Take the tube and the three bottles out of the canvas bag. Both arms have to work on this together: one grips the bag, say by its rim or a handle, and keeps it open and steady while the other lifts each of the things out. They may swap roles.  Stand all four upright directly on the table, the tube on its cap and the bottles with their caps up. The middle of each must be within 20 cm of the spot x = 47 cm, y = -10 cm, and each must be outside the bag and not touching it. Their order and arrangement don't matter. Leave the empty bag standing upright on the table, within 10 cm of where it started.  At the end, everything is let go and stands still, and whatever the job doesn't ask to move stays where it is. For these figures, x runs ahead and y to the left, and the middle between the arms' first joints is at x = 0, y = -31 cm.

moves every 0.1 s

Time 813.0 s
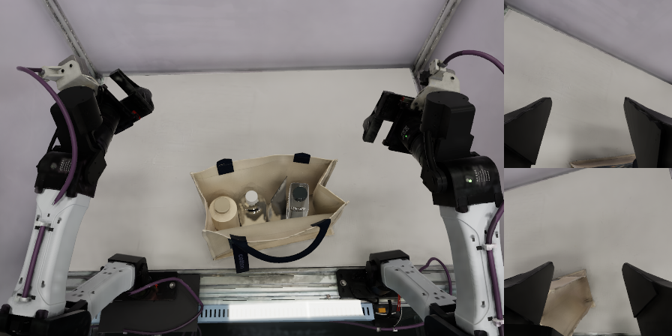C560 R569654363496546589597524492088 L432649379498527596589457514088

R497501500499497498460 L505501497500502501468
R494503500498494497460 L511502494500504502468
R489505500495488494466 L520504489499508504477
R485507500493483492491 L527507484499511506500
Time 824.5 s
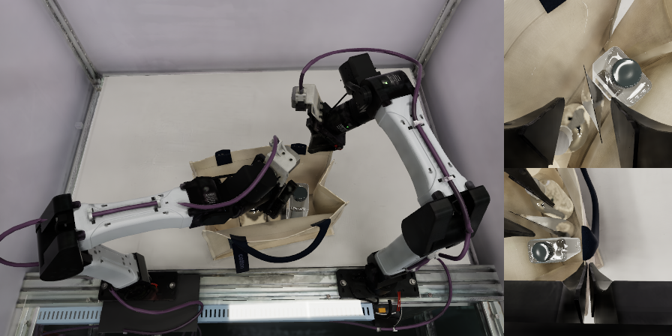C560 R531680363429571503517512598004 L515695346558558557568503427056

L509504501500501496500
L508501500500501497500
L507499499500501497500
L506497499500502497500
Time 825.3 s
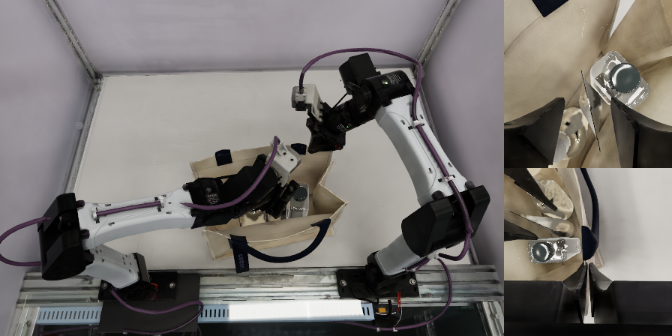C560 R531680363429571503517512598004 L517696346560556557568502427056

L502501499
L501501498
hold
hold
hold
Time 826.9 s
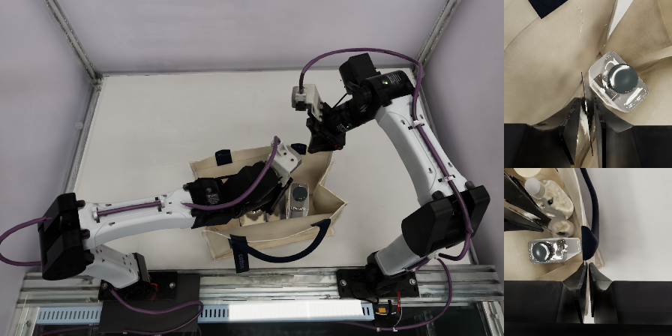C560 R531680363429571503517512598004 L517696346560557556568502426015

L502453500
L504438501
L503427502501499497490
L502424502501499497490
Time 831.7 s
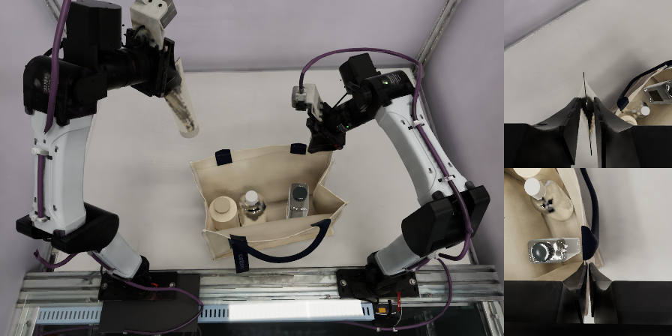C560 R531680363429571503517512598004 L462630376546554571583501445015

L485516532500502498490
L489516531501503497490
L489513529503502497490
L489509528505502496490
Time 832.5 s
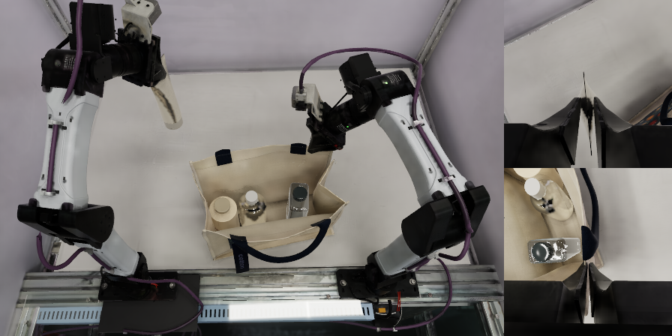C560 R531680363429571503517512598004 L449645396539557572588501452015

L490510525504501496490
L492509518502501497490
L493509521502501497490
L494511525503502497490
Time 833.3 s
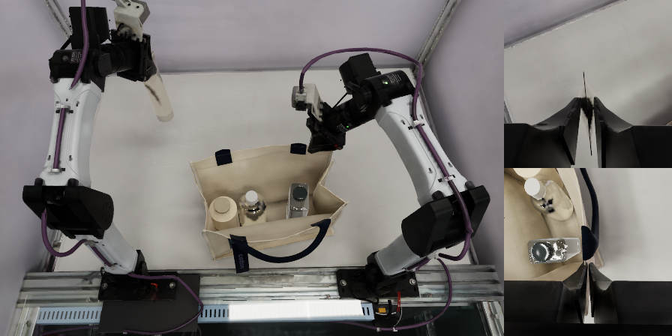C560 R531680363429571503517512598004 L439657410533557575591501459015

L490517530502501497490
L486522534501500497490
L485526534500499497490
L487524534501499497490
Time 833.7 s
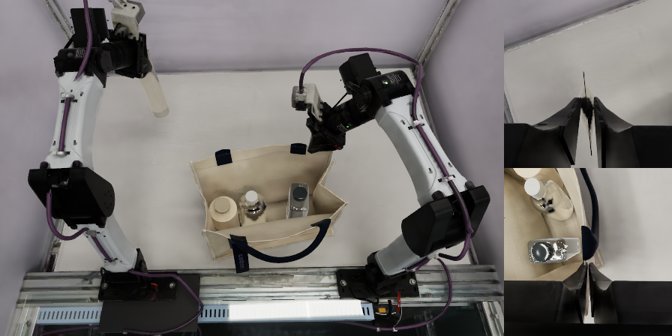C560 R531680363429571503517512598004 L432665420529558576593501464015

L489525532501500497490
L489526531502500498490
L490525528502500498490
L492530524
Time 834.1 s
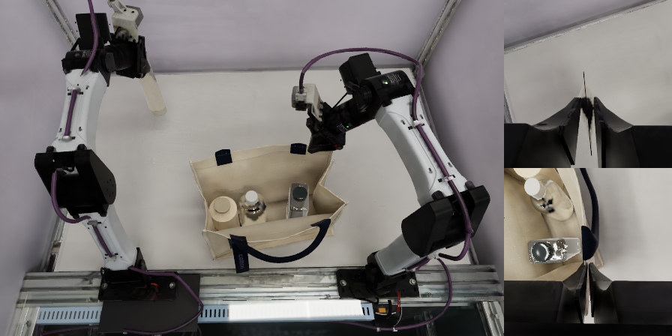C560 R531680363429571503517512598004 L427675429527558577594500467015

L494532522502500498490
L496528518502501498490
L499527515502501498490
L500524513503501498490
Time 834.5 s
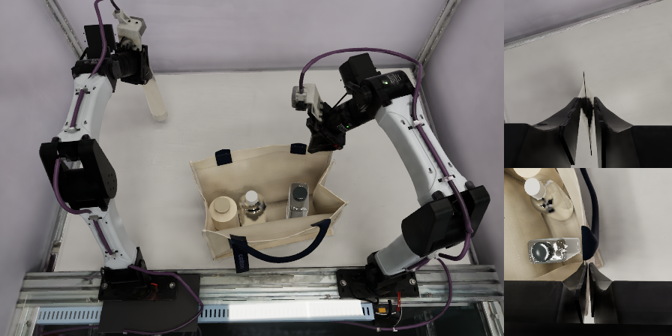C560 R531680363429571503517512598004 L425686433526559577595500468015

L500522510503501498490
L500517509503501498490
L501513508503501498490
L501510506503501498490
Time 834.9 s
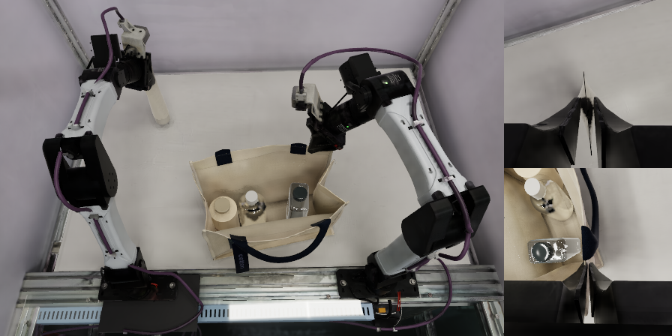C560 R531680363429571503517512598004 L425692435526558577595500468015

L501508504502501498490
L502508503501501497490
L502508503501501497490
L502509502501502497490
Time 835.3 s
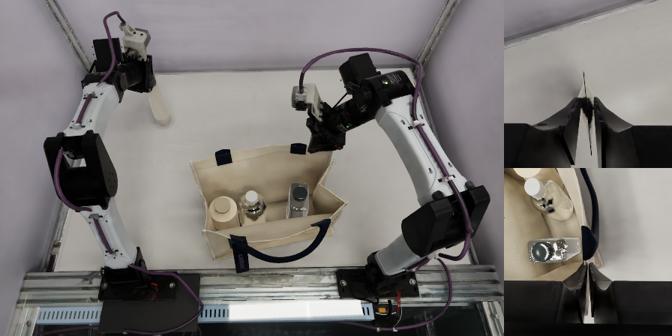C560 R531680363429571503517512598004 L424695436525557578595501468015

L503510501500502497490
L503508501500501497490
L503505501500502497490
L503505500499502497490
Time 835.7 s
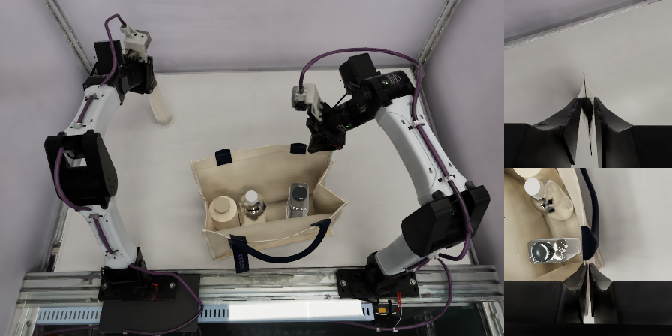C560 R531680363429571503517512598004 L424696437525556579595502468015

L503505499499502497490
L503505498498502497490
L503505498498502497490
L503505498498502497490
L503505498498501498490
L504505498
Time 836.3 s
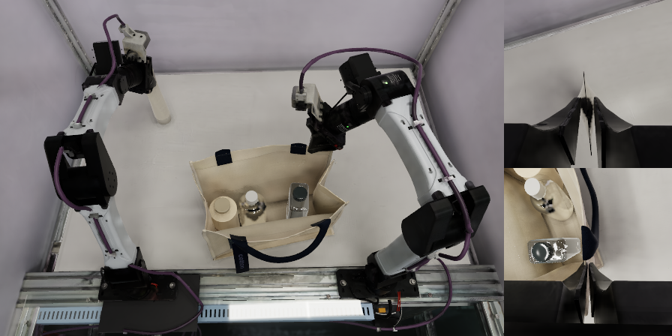C560 R531680363429571503517512598004 L424696437526556579595501468015

L504505498
L504505498
L504505498
L503505498
L502505498
L501505498
L501504498
L501504498
L501504498
L501504498
L501504498
L501504498
L501504498
L501504498
L501504498499501499540
L501504498499501499540
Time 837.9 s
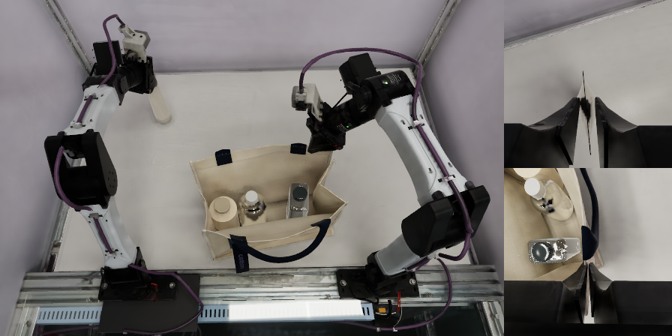C560 R531680363429571503517512598004 L425697437527556578595499467035

L500503498499500500537
L497497499
L496488502503499502500
L496487503504499502500
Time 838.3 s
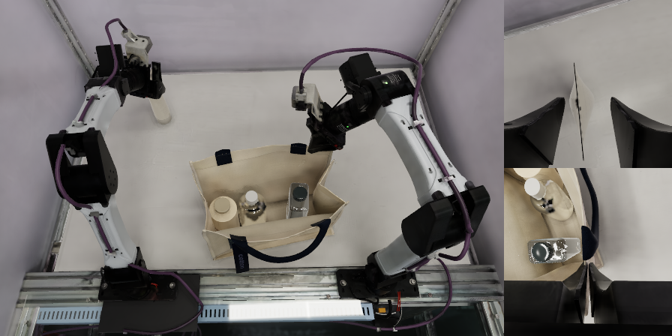C560 R531680363429571503517512598004 L425701436529558576594496467055

L496487503504499502500
L497488503504499502500
L496478499504499502500
L494468496504499502500
L494449488504500502500
L494431482504500501500
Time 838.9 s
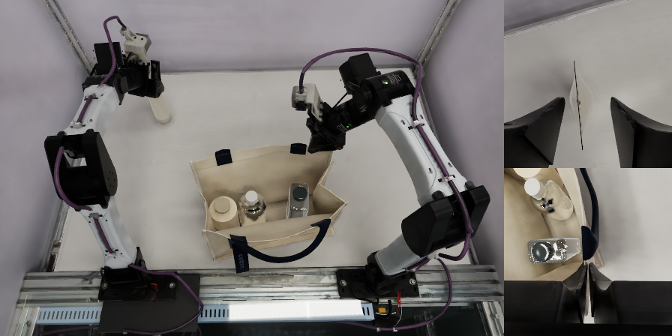C560 R531680363429571503517512598004 L425699435528559576594496467055

L504432475504503501500
L514443468504505501500
L522464464501507501500
L530481463499508500500
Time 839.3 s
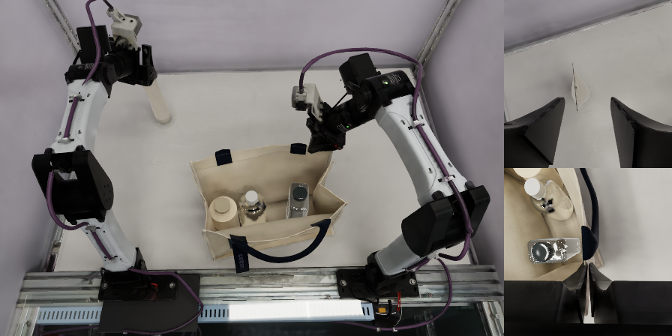C560 R531680363429571503517512598004 L427677427529553580594500466055

L537493463497510500500
L540500462496510500500
L528500473497508500500
L526497473498507500500
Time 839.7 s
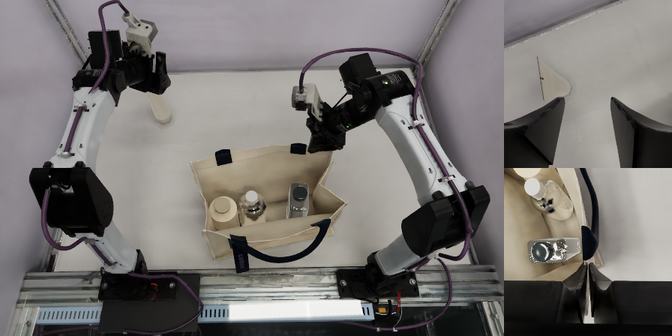C560 R531680363429571503517512598004 L438675419535555576591500458055

L527494472499507500500
L533495466499508500500
L527496473499507500500
L526494474499506500500
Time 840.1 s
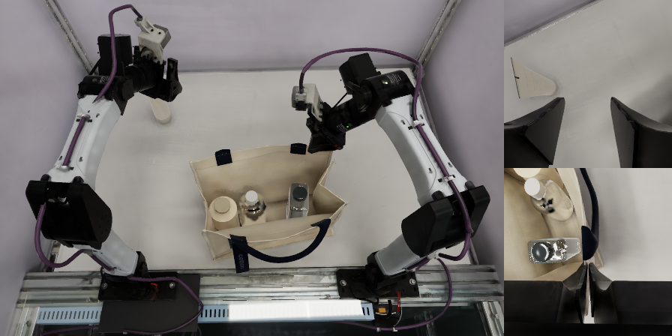C560 R531680363429571503517512598004 L448672411541554573587500451055

L524495475499505500500
L530498469498506500500
L525500474498505500500
L524497474498505500500
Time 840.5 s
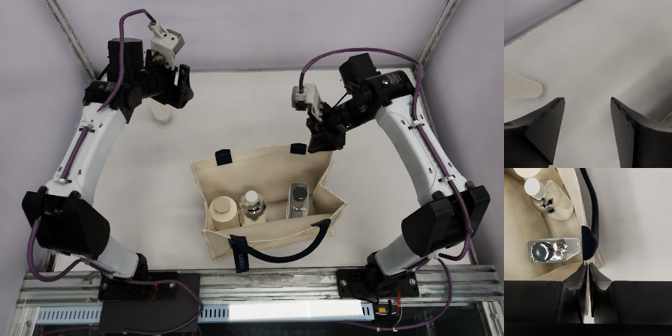C560 R531680363429571503517512598004 L456670404546554571583500445055

L523497474498504500500
L528498470497505500500
L523500475497504500500
L522499475498504500500
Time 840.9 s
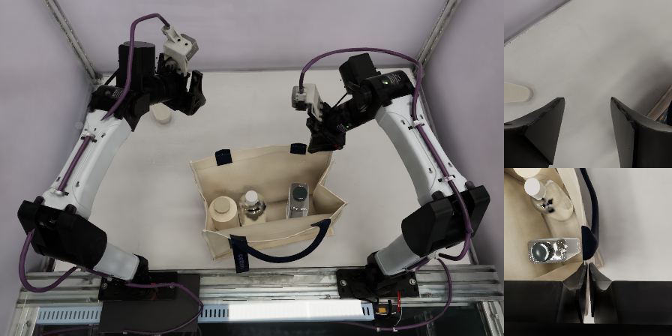C560 R531680363429571503517512598004 L466666396552553567579501439055

L521499475498503500500
L527499470497504500500
L523500475497503500500
L522500475498503500500
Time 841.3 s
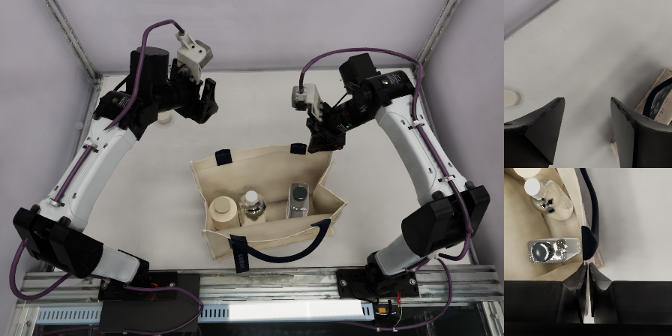C560 R531680363429571503517512598004 L474664389556552564575501434055

L521501476498503501500
L527501471498504501500
L521502477498503501500
L520502477498503501500
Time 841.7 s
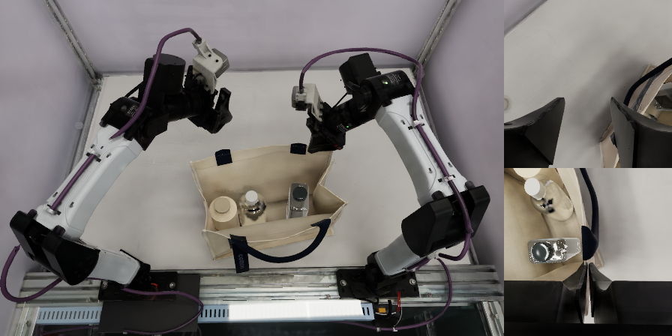C560 R531680363429571503517512598004 L482663382560552561571501429055

L520503476498502501500
L526503471498503501500
L521503476498503500500
L520504477498502500500
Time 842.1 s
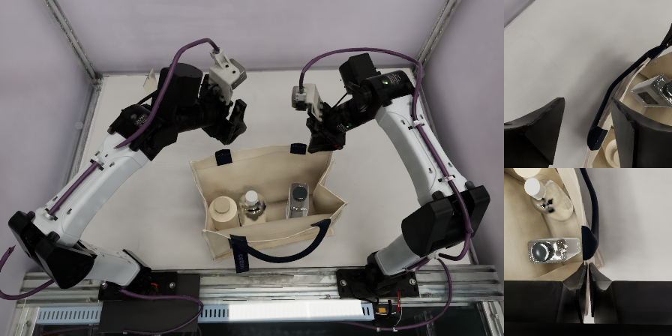C560 R531680363429571503517512598004 L492662373564552556565501424055

L520506477498502501500
L526506472498503501500
L522506477498503501500
L520505479499502501500
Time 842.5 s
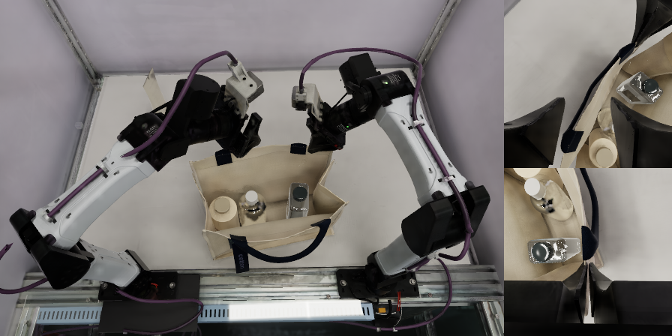C560 R531680363429571503517512598004 L500662365568552552560500420055

L520505479499502501500
L526505474499503500500
L522505479499503500500
L523505481499502500500
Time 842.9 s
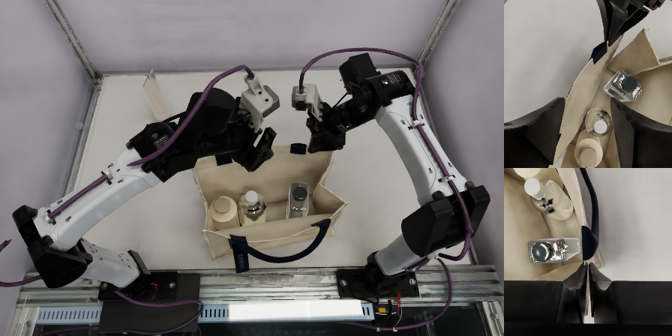C560 R531680363429571503517512598004 L507662356571552547555500417055

L525505482500502500500
L532505477500503500500
L528504482
L529508486500502499500
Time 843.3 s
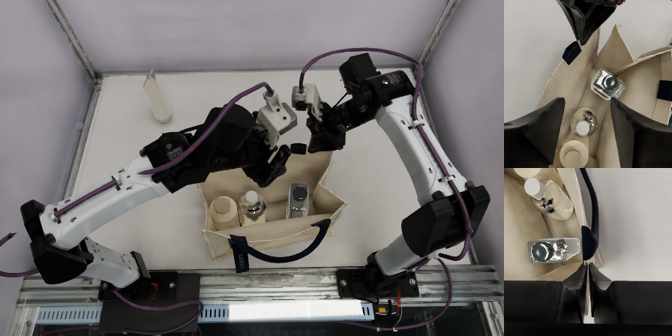C560 R531680363429571503517512598004 L514664348573554542550500413055

L529509488501502498500
L535511484502503497500
L535526484501505498500
L529537492500504499500
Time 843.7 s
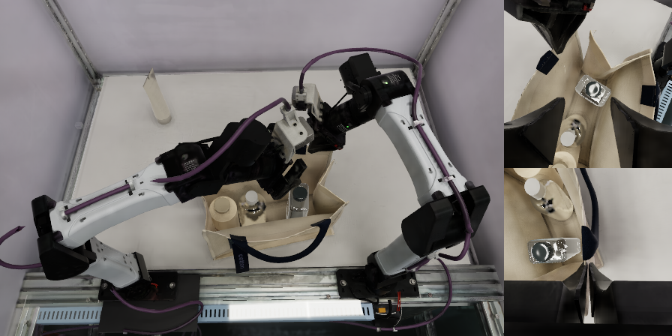C560 R531680363429571503517512598004 L522666342576552539545501411055

L521541500
L519533502500501499500
L517523503501502497500
L516517503501502496500
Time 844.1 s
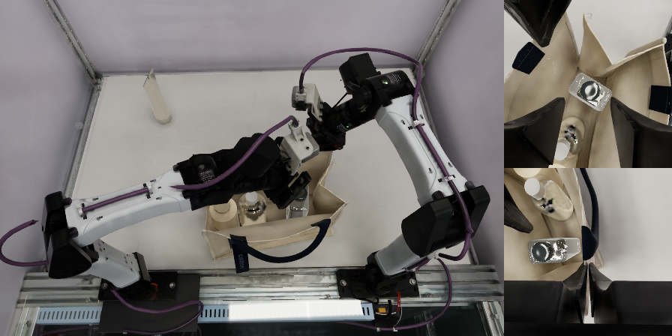C560 R531680363429571503517512598004 L525678342576554537544501410055

L513517502501502497500
L511515502
L510515502
L510514502
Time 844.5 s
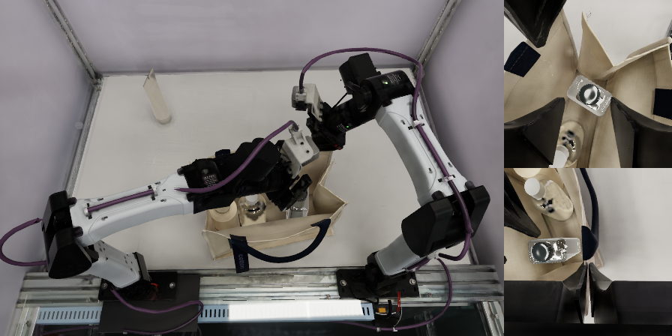C560 R531680363429571503517512598004 L526681342577552537543501410055

L509516502
L509517502
L508515501
L507512501
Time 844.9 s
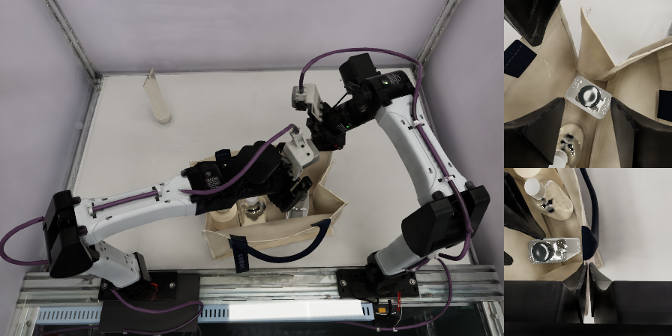C560 R531680363429571503517512598004 L527683342577552537543500410055

L507509501
L506508501
L506509500
L505509500
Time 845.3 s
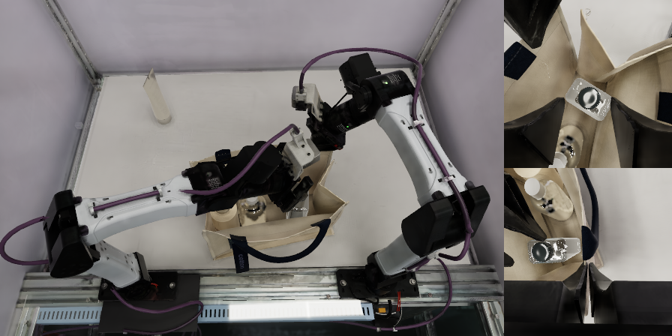C560 R531680363429571503517512598004 L527683343577551537543500410055

L504509500
L503506500
L502502500
hold
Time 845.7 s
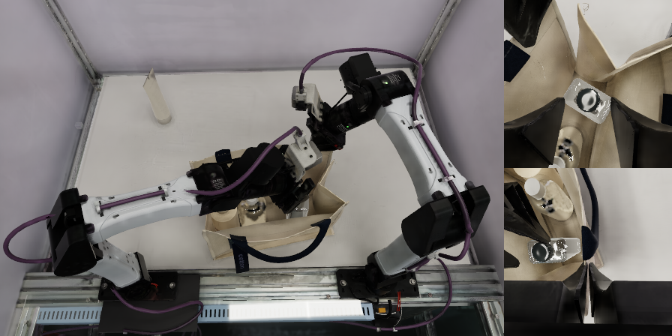C560 R531680363429571503517512598004 L528686343577552536543500410055

hold
hold
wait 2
L501509501
L503516501
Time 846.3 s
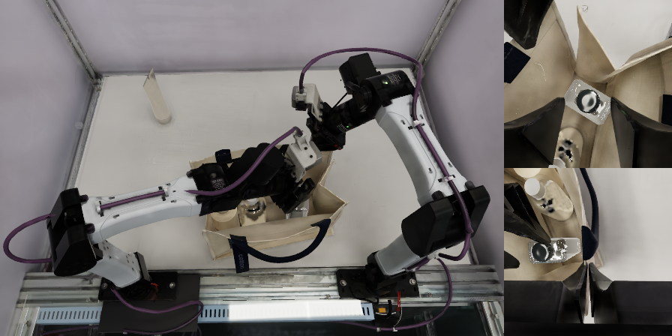C560 R531680363429571503517512598004 L529687343577552536542500409055

L503518502
L504517502
L505512503
L505509503
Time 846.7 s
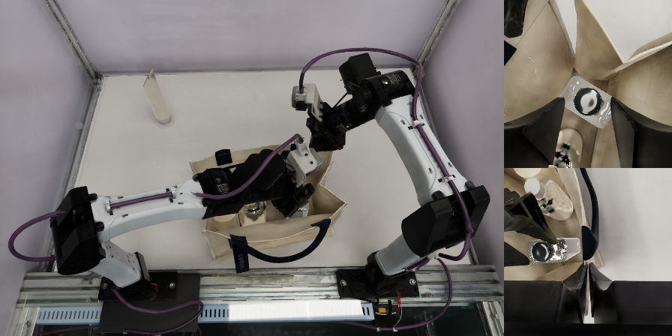C560 R531680363429571503517512598004 L529693343577553536542501409055

L505508503
L505508503
L504507502
L504508502
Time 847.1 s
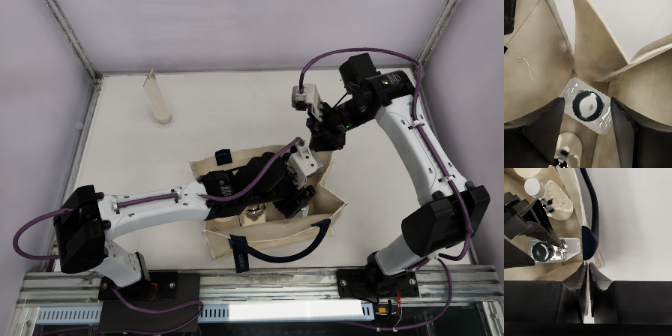C560 R531680363429571503517512598004 L530695343577553536542501409055

L503507502
L502505502
L500505501
L499505501
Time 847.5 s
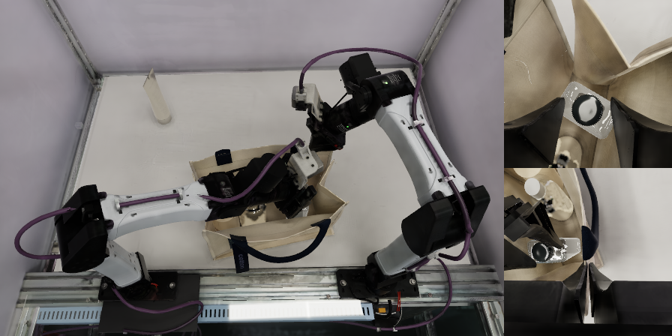C560 R531680363429571503517512598004 L531696344578551536542500409055

L499506501
L499505501
L498505500
L498505500
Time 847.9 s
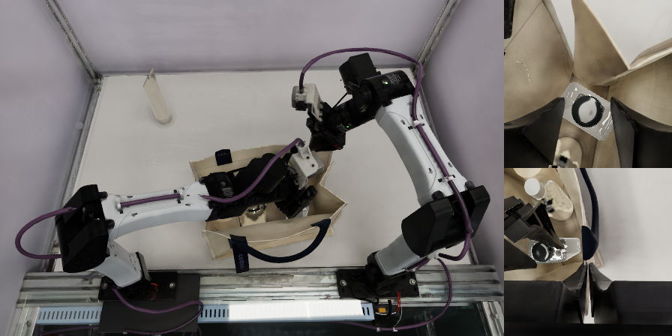C560 R531680363429571503517512598004 L531696344578551536542501409055

L498505500
L498505500
L498505499
L498505499
L498504499
L498504500
L498504499500501501460
L498504499500501501460
L498504499499501501460
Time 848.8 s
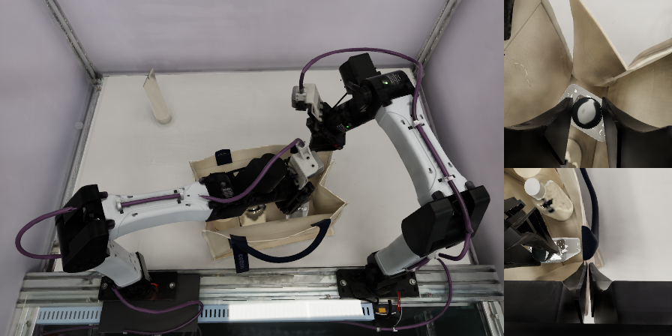C560 R531680363429571503517512598004 L532696344579550536541500409035

L497505499499500502467
L497505499499500502467
L497505499499500502467
L497500500
L497495501
L497485502
L497474504
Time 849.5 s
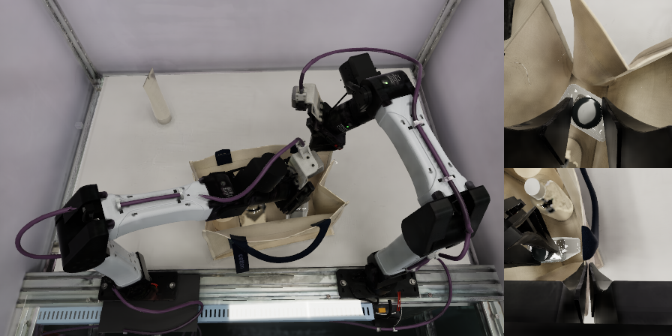C560 R531680363429571503517512598004 L531696344579550536541500409035

L497459505
L499443507
L502425508502500496490
L507427508504500491490
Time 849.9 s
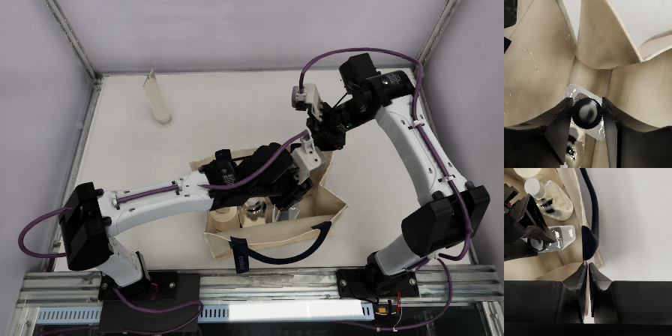C560 R531680363429571503517512598004 L527694344569565532542500409035

L513428507506501485490
L516417507507501482490
L517421507508501482490
L519421508508501480490
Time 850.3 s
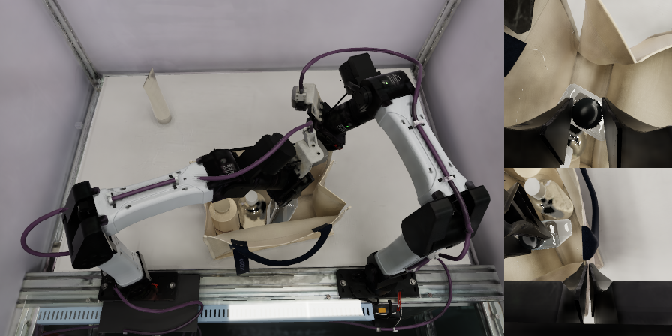C560 R531680363429571503517512598004 L526689344567568531541501409035

L520429507508501479490
L518419508508500480490
L518419509508500480490
L519419509509500479490
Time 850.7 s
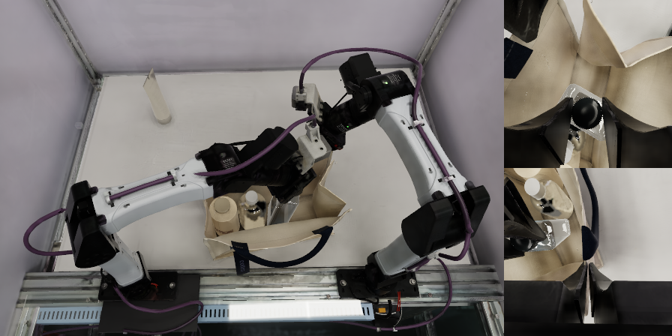C560 R531680363429571503517512598004 L526686344566569530541500409035

L518427508509500478490
L516418508508500480490
L516419509508500480490
L518419510509500478490
